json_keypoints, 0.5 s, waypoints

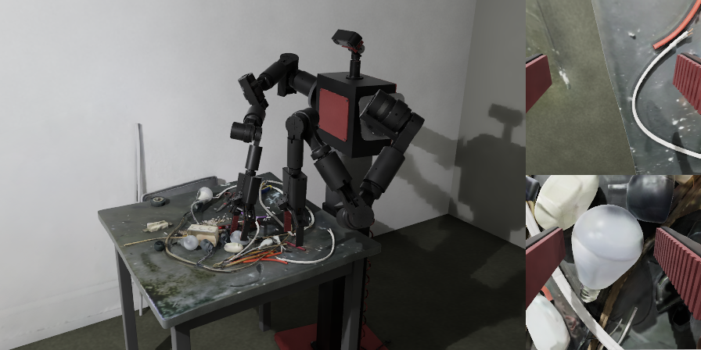R 464 185 31, 28 18 -94, 22 -97 -13, 68. L 372 453 132, -1 -3 -100, -3 -100 3, 86. Camera 939 1739 850, -32 -88 -34, -94 34 0
{"right": {"points": [430.6, 162.9, 144.3, 454.5, 227.5, 36.7, 473.5, 142.5, 25.7]}, "left": {"points": [372.9, 455.9, 251.5, 370.4, 399.9, 133.0, 373.1, 505.4, 130.1]}}

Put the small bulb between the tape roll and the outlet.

{"right": {"points": [429.0, 164.1, 144.1, 454.7, 219.0, 35.2, 469.4, 153.9, 26.6]}, "left": {"points": [373.1, 456.1, 251.5, 370.4, 399.9, 133.0, 373.3, 505.5, 130.0]}}
